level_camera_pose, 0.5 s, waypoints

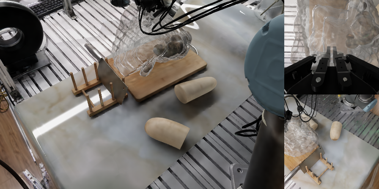R 30 480 660, 0 100 0, 67 0 -75, 8. Camera 709, 2 80 60, 100 -3 0
R508620415500600500567500425008

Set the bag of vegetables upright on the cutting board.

R521622431500600499548499412000
